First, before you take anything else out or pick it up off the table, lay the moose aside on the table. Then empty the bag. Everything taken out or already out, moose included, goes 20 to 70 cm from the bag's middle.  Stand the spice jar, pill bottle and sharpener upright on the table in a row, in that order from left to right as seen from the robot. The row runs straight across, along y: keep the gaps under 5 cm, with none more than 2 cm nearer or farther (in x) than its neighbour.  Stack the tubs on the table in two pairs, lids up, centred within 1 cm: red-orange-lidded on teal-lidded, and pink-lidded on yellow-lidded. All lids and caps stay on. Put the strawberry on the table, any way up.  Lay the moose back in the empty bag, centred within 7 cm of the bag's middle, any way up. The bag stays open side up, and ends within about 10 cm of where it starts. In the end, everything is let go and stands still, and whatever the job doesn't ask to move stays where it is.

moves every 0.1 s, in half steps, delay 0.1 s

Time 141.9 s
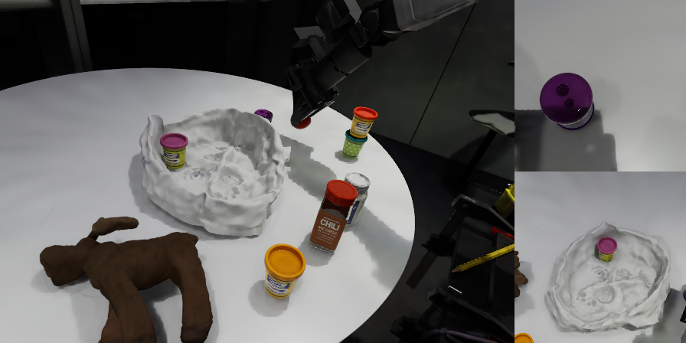C534 R539576411453578541567502574039

R505550511
R504540508
R501534508
R500534507
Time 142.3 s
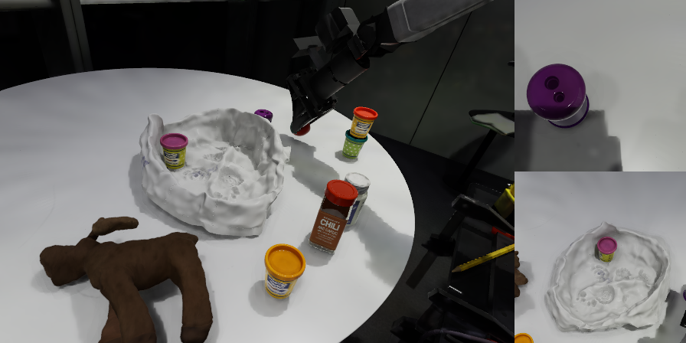C534 R540581412453578541567502574039

R500538507
R502542504
R503542502
R503534502
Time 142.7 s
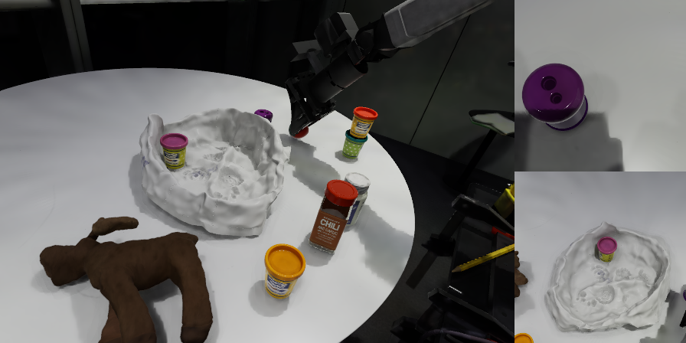C534 R540583412453578541567501574039

R502526504
R502522504
R502520504
R503522502
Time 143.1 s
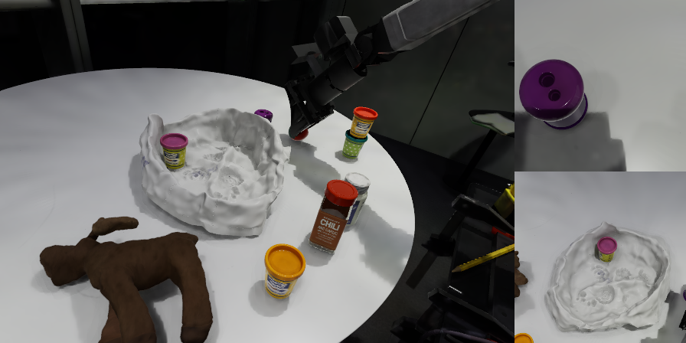C534 R540584412453578542567501574039

R503522502
R503520500
R503514500
R498506499
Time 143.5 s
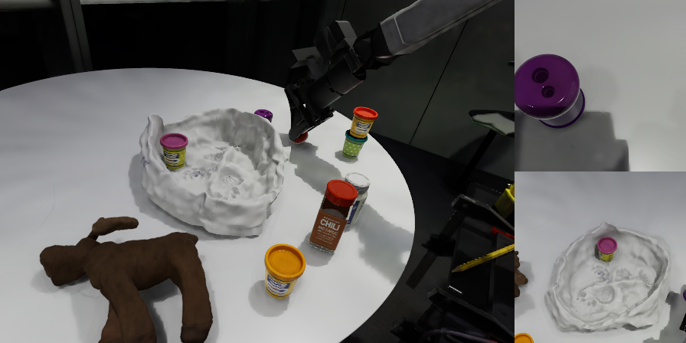C534 R540586412453578541567502574039

hold
hold
hold
hold
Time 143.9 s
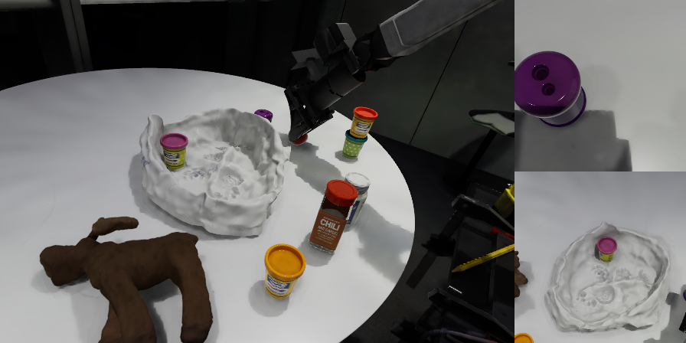C534 R540587412452578540567502575039

hold
R500498500500500500535
R500498500500500500535
R500498500500500500528
R500498500500500500506
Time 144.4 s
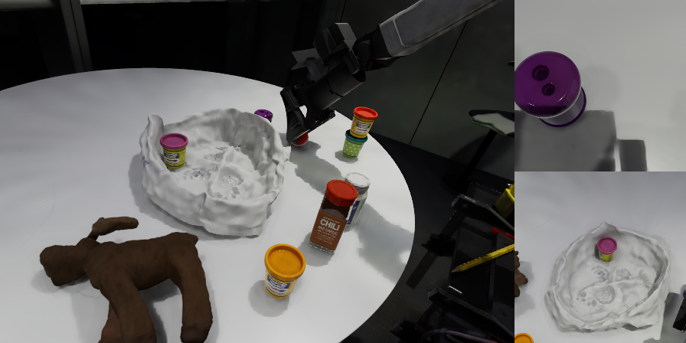C534 R540587412452578540567502575071

hold
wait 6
R500476500
R500452500
R492408497
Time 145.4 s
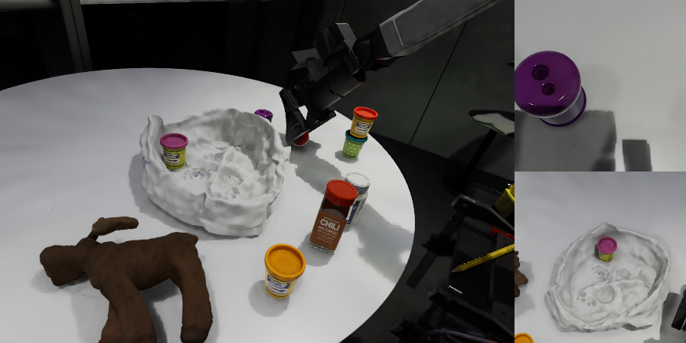C534 R540587412453579540567503575074

R481362496
R456334489503506500500
R464364489503508500500
R452382471498512496500
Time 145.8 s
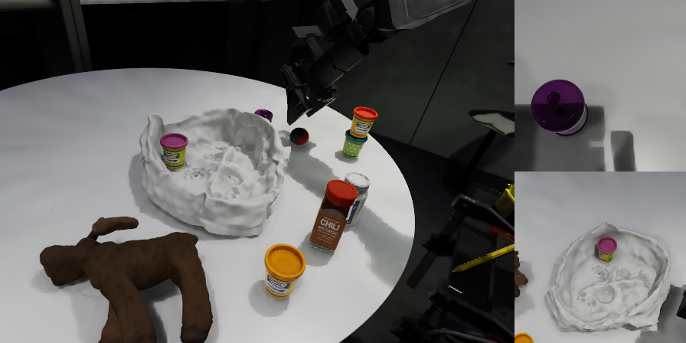C534 R537572414453578540567502574074

R468426455488514489500
R474442457486518485500
R486472471489514488500
R506504477489512488500
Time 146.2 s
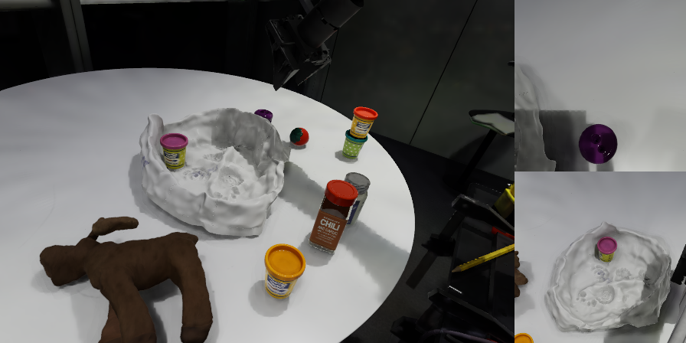C534 R527555411453577542569502572074

R519526479488510486500
R516524487491508489500
R510514492495506494500
R506506495498504496500
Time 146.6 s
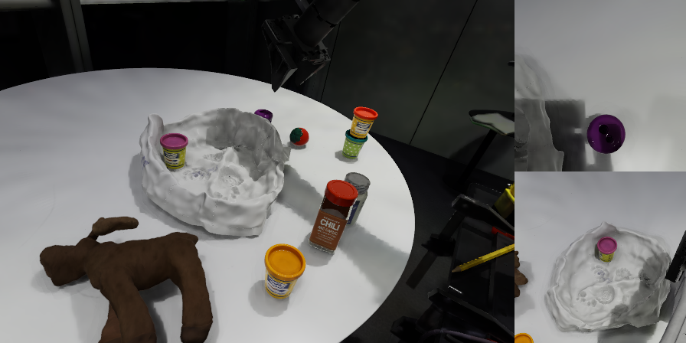C534 R528557407457581540571502571074

R502502497
hold
hold
hold
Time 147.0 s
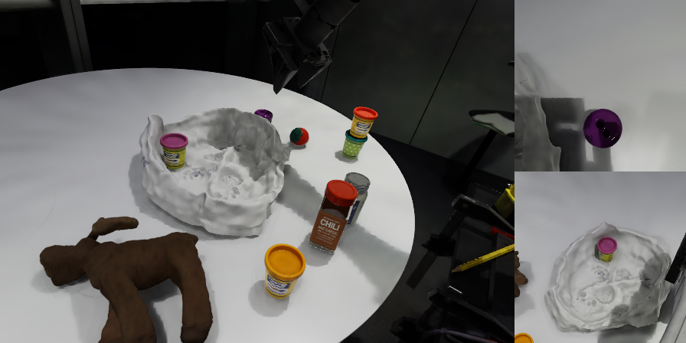C534 R529557407459582540572502569074

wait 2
R489510512
R478522524
R464538541
R456548549500502500500
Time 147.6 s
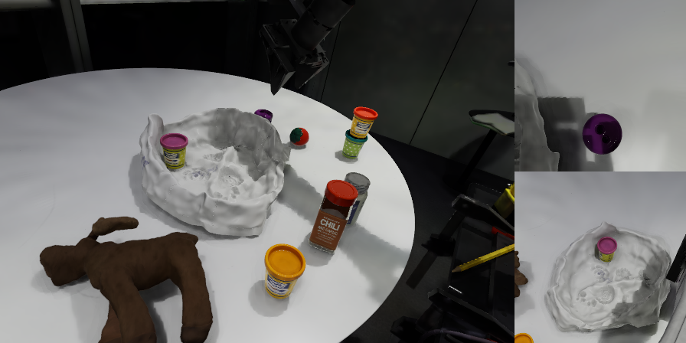C534 R527559409460582540572502569074

R460542543
R468544536
R476542527
R477538526
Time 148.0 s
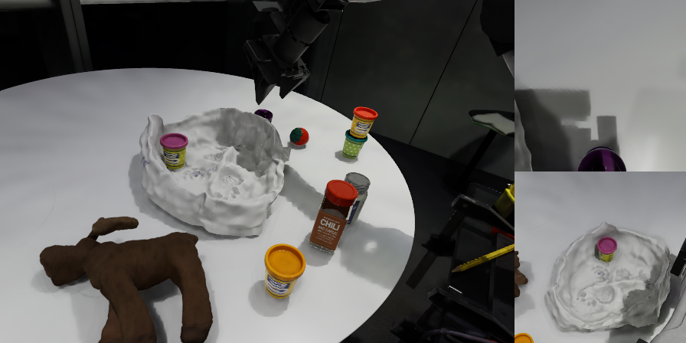C534 R521568416460583540573502569074

R483538520
R489532516
R490524515
R490518515504500505500
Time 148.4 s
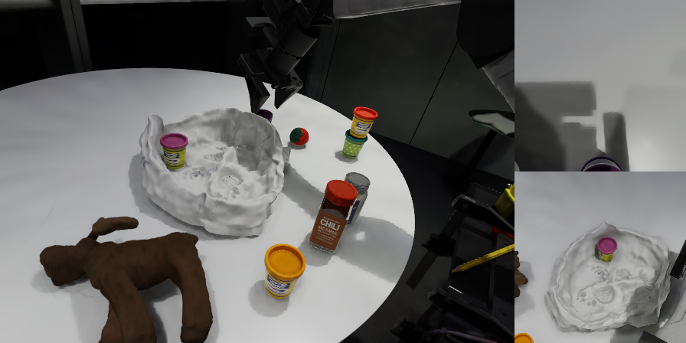C534 R519575417461584539573502569074

R491522513
R494528508
R497530508
R498530506
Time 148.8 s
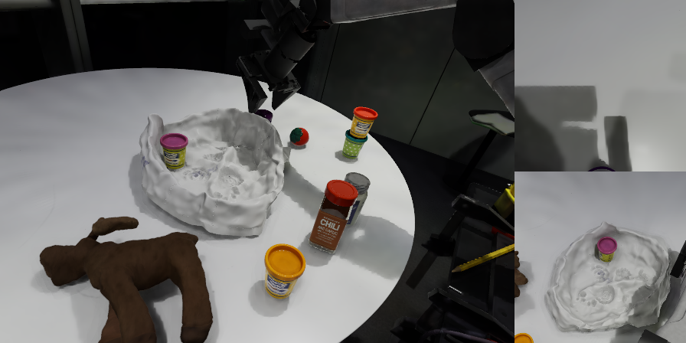C534 R518577418460583540573502569074

R498530506
R499526504
R499522504
R500516503
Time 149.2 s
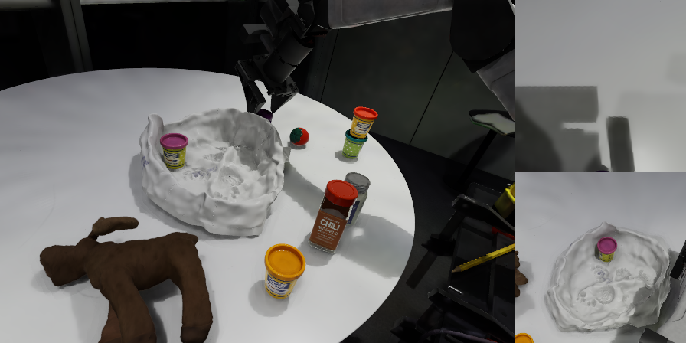C534 R518579419460582540573502569074

R500514503
R500514503
R500514503
R502512501
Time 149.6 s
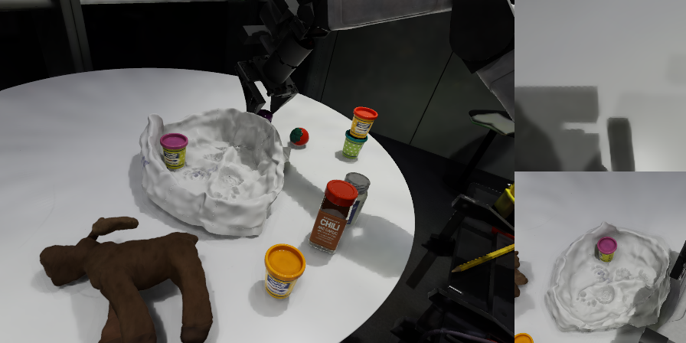C534 R518579419460582540573502569074

R502508501
R502504501
hold
hold
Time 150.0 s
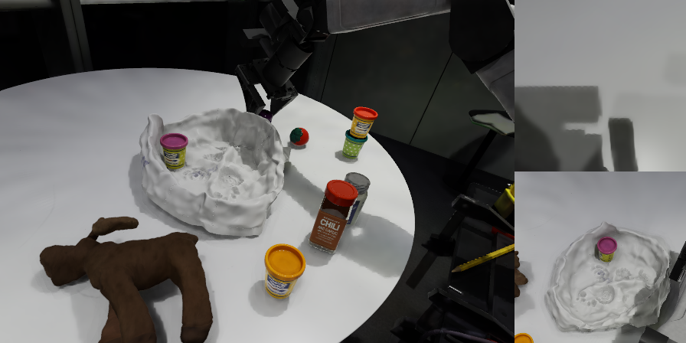C534 R518581419460582540573502569074

hold
hold
hold
hold
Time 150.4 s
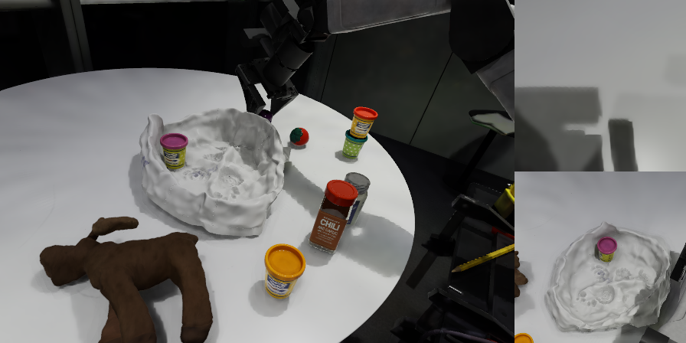C534 R518581419460582541573502569074

R500500500500500500460
R500500500500500500460
R500500500500500500466
R500500500500500500484
